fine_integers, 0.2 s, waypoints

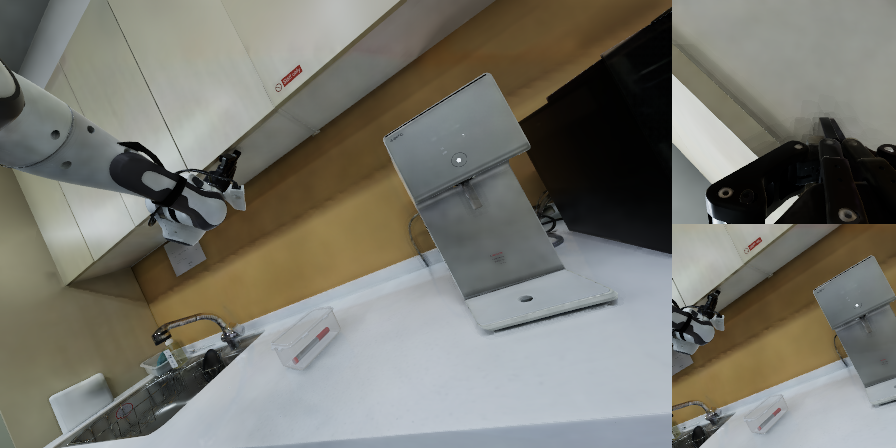R 745 193 671, 62 -41 66, 65 75 -14, 1. Camera 137 -256 274, 93 36 3, 34 -83 -45
74508,19336,67090,1688,8485,-7264,51

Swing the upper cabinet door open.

70432,19227,67156,1840,8353,-7330,42
